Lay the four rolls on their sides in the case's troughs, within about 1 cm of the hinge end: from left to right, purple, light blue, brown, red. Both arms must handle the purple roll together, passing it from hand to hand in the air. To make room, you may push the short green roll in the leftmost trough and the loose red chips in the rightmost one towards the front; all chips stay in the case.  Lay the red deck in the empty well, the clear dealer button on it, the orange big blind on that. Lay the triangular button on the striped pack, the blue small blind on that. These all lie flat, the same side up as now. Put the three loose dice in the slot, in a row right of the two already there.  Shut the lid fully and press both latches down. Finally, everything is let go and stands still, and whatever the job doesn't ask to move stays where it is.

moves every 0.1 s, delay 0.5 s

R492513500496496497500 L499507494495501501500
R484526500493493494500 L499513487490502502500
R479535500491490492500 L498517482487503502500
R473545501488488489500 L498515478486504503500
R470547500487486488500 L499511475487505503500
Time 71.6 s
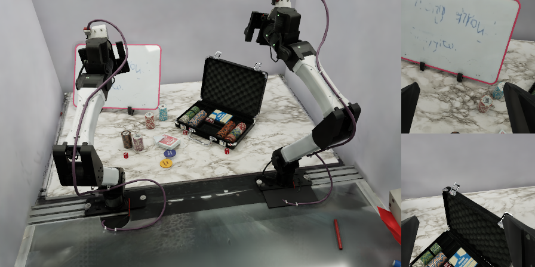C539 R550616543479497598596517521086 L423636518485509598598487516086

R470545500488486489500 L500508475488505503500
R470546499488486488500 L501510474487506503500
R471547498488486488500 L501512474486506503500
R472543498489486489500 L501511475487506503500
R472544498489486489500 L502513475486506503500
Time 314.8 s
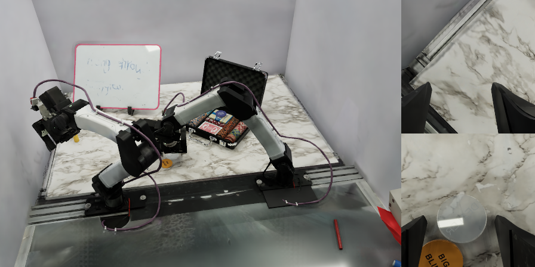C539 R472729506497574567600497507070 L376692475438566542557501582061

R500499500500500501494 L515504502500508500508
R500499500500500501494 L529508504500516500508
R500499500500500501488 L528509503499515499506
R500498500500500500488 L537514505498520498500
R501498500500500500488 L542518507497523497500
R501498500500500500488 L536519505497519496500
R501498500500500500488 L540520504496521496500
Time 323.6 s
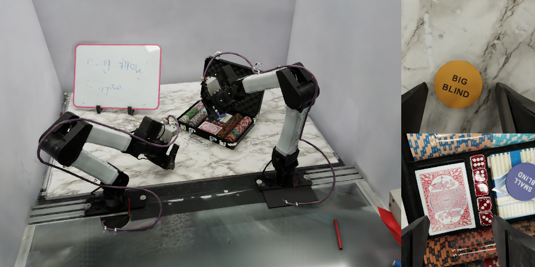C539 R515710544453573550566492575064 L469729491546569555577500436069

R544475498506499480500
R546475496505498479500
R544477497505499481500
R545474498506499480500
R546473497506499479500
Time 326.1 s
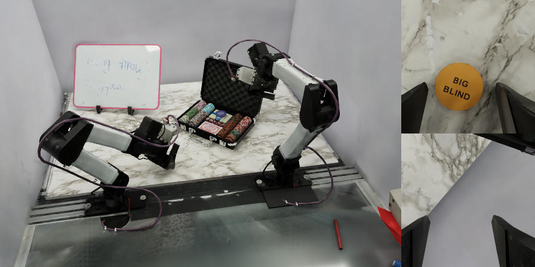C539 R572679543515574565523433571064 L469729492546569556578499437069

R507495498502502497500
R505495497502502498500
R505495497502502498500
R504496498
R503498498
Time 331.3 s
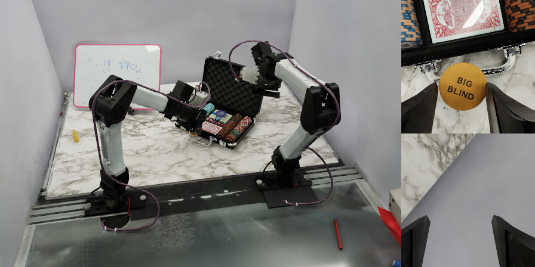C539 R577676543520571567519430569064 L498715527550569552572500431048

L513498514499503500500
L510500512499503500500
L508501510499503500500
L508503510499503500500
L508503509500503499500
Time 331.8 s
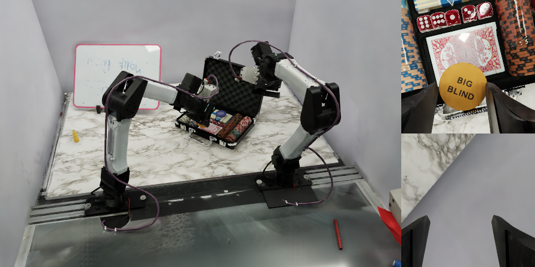C539 R577676543520571567519430569064 L506714537552569550570499429048

L508503509500503499500
L509502510500503499500
L509499511501503498500
L507497509501502498500
L505495507
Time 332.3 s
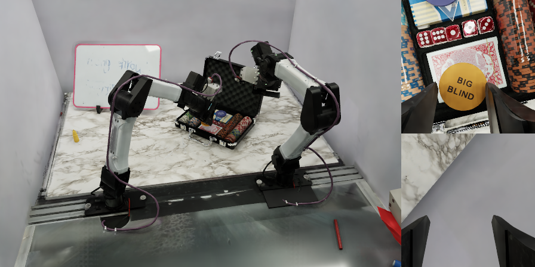C539 R577676543520571567519430569064 L509715540552570549569499428048

L505495506
L505494507
L505495507
L504495506
L502498503
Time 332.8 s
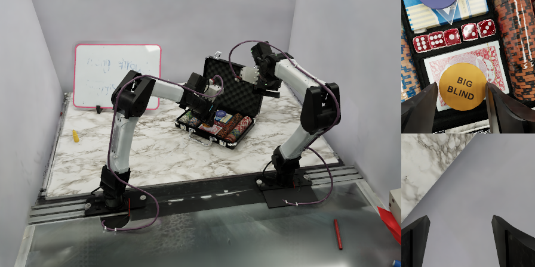C539 R577676543520571567519430569064 L510717541552571548568499427048

hold
hold
hold
hold
hold
hold
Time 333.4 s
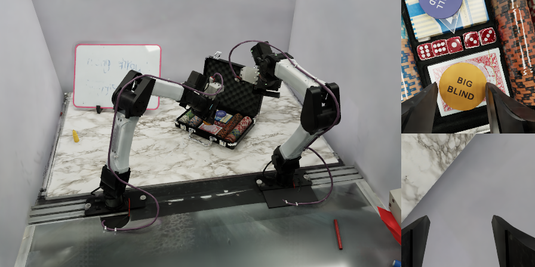C539 R577676543520571567519430569064 L511716543554569548568499426048

L502504499
L503507498
L503510497
L503510497
L502511497
L501514496
L500517495
L500518493
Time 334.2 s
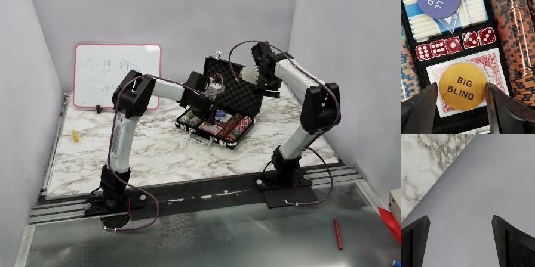C539 R577676543520571567519430569064 L511717543554569548567498426048

L499516492
L499513492
L499511493
L499511492
L498511492
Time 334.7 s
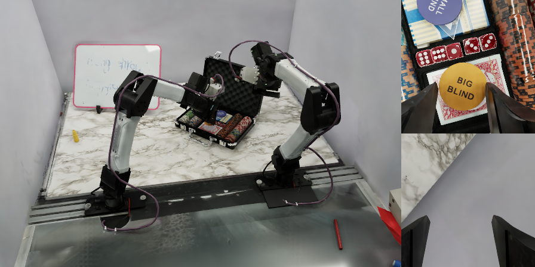C539 R577676543520571567519430569064 L512718544555568549567499426048

L498510493
L498505497
L499501501
hold
hold
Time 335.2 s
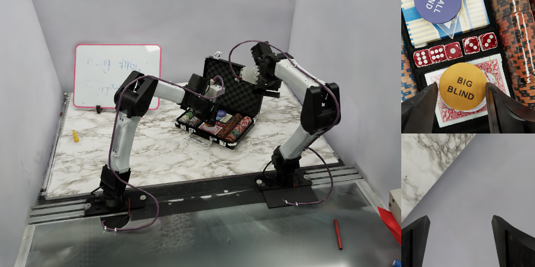C539 R577676543520571567519430569064 L512719544555568548567499426048

hold
hold
R500500500500500500522 L499500500500500500516
R500500500500500500522 L499500500500500500516
R500500500500500500515 L500500500500500500513
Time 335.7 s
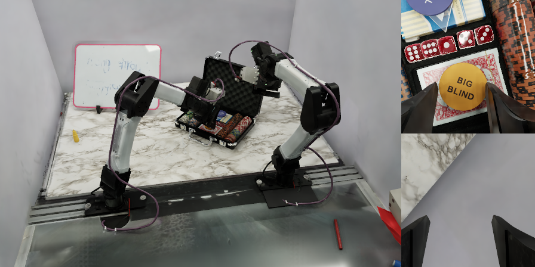C539 R577676543520571567519430569064 L512721542554569548567499426048

hold
hold
hold
hold
hold
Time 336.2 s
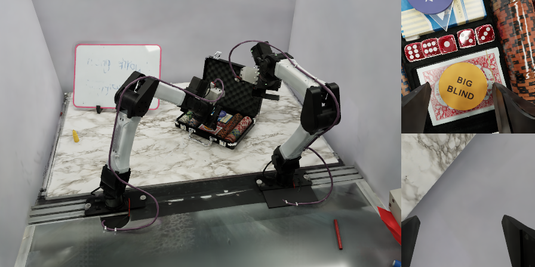C539 R577676543520571567519430569085 L512721542554569548567498426063

hold
L500493500501500499500
L501487501502500499500
L496478501504501496500
L490468501506501494500
L479460500509503491500
L471449501512504488500
L474448505513504487500
R489499510 L473451506513506487500
R478498521 L474457502513508487500
R468497530 L469464497512510488500
R472492527 L475467497511509490500
R474491527503502500500 L477463498512509489500
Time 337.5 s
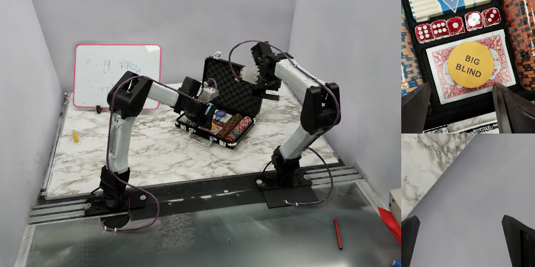C539 R577676543520572567519430569085 L505718540556566550568497427063

R475485528505503500500 L478462497513510488500
R468484535505503500500 L471463494513511488500
R474490528504503500500 L476466496512509490500
R475492525503503499500 L475465496512510490500
R475491525503503499500 L476465494513511489500
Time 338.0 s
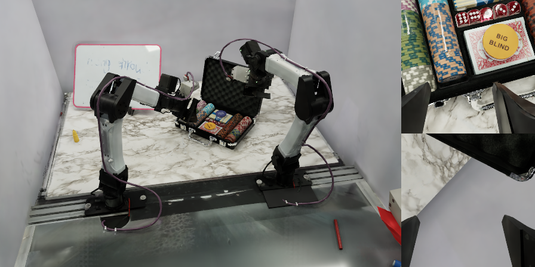C539 R568679549519575564517434573085 L491710542563555555567496426063

R468487532504502499500 L471466491513512489500
R474491526503502499500 L475469492512510491500
R475494523502502498500 L477467492512510491500
R475493523501503498500 L477467490513511491500
R471490527502503498500 L473468488512512490500
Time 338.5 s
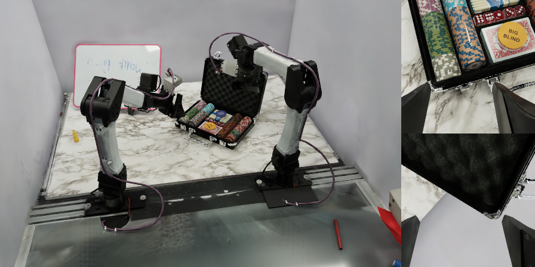C539 R558677559519574565518433572085 L479703542571542556564494424063

R475493523502502498500 L475472489511510492500
R487497511501502497500 L480473489511510493500
R497496502500502497500 L487475487510511493500
R501494500501502498500 L488476487509510494500
R500493500502502498500 L487478488508508495500
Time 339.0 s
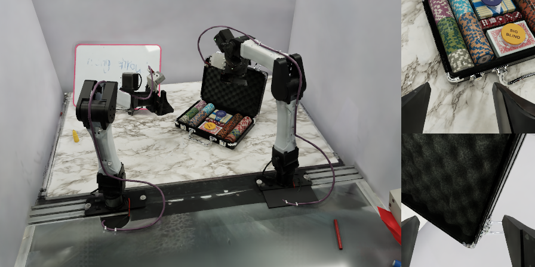C539 R546675571518573566519431570085 L467697541577529556560493421063

R500495501502502498500 L490481489507507495500
R500495501502502498500 L493484489505507496500
R499496501 L495486489504507496500
R499498501 L494487490504506497500
L494488491503505497500
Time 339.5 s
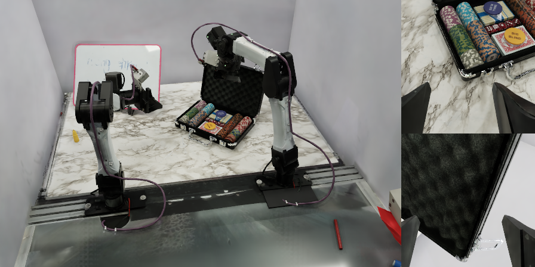C539 R541675575518573566519432571085 L457691541582518555557496418063

L493490491503505497500
L496493492501504497500
L499495492501504498500
L501498492499504499500
L501499493499503499500
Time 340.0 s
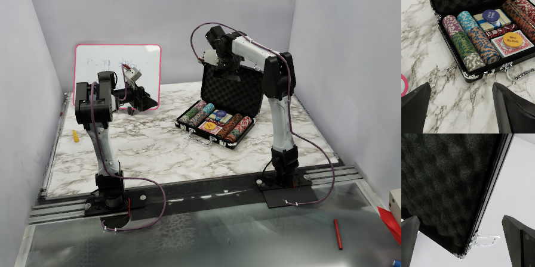C539 R541674575520572567519430569085 L453687540584512553554498416063

L501500493499503499500
L501500493499503499500
L500500494
L500499496
L500499497
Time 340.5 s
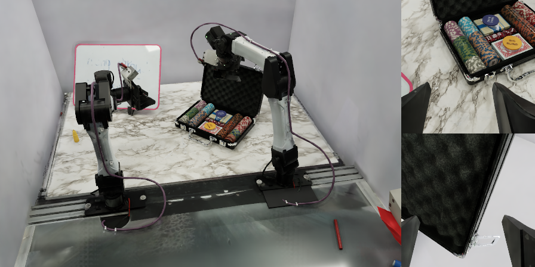C539 R541674575521571567519430569085 L452685540585509552553500415063

hold
hold
hold
hold
hold
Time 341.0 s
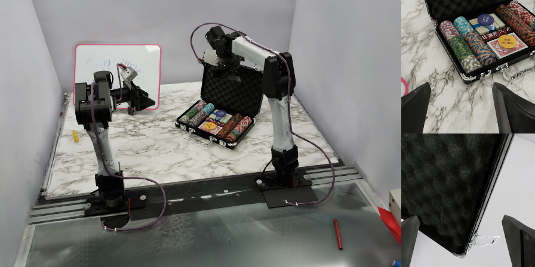C539 R541674575521571567519430569085 L452685539586508550550499414063

R507503511496500501500 L500501502494495499494
R514506522493500502500 L500504504487491497494
R517512526489499503500 L500507506481487496488
R520519522487499503500 L500510508478485495488
R511522507488497502500 L501511509476484495488
R500520495491495501500 L501510510476484495488
R489514482497495500500 L500508511476483496488
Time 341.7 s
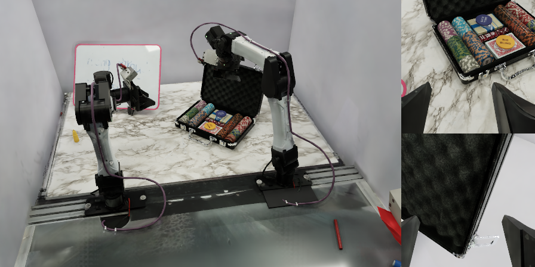C539 R541674576520572567520430569085 L452685538586509550551497414060

R483511473503496498500 L499505512477483496488
R477502466511496497500 L499501514479483496488
R472491462517497498500 L499501513479483496488
R469495460518498498500 L499501513479483496488
R470500462519499498500 L499501513479483497488
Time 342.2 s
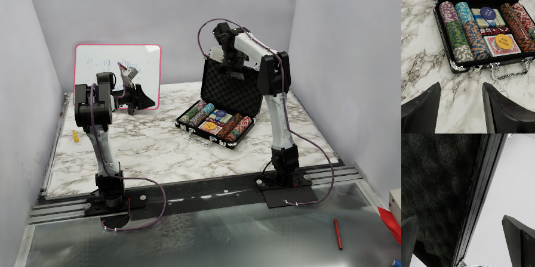C539 R547679583521578559524437574085 L452690538579518559562471427040

R471505465518501499500 L500501513480483497489
R472508465517501500500 L499503513480483497491
R479507475512501501500 L499503511484487498493
R482510474510502502500 L499504511484487498494
R485510472508503502500 L499506512484488498495
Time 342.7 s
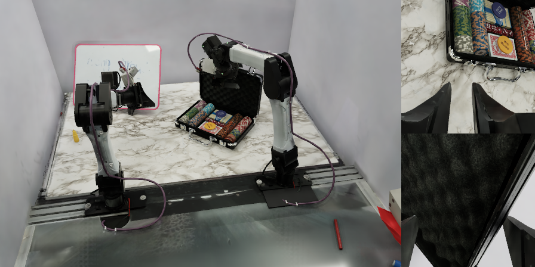C539 R539680570524568570514427566086 L452693540569532565570449450018

R490507475508504502500 L500506512486489498500
R487511472507503501500 L500508512485489498500
R489515470505504500500 L500510512483488498500
R493514475504504498500 L501508512485490499504
R490519473503504497500 L501508513484489498500
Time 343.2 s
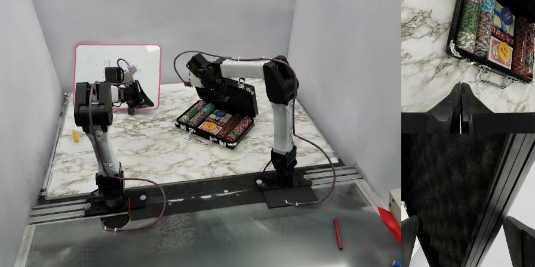C539 R528684558523556579510417555086 L452694541560543567573437474000

R490522474503504496500 L501509511483488498500
R494517479503504496500 L501508511486490499500
R493518480503504497500 L501509510484489498500
R493517483504504498500 L501510510482488498500
R494520485504504498500 L501511512479486497500
